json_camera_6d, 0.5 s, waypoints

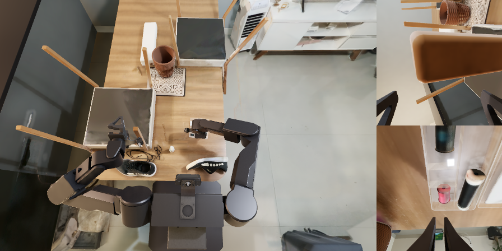R 105 62 1290, 33 35 88, 12 -94 33, 10. L -299 1 891, 0 -78 63, -1 63 78, 99. Camera 1293, 1 -33 -94
{"right": {"position": [0.105, 0.062, 1.290], "rotation": [-0.935, 0.000, 0.356, 0.124, -0.937, 0.326], "gripper": 0.010}, "left": {"position": [-0.299, 0.001, 0.891], "rotation": [1.000, 0.011, 0.008, -0.013, 0.631, 0.776], "gripper": 0.099}}

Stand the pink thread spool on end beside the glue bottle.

{"right": {"position": [0.104, 0.064, 1.312], "rotation": [-0.924, 0.061, 0.378, 0.074, -0.940, 0.333], "gripper": 0.009}, "left": {"position": [-0.299, 0.001, 0.891], "rotation": [1.000, 0.011, 0.008, -0.013, 0.631, 0.776], "gripper": 0.099}}
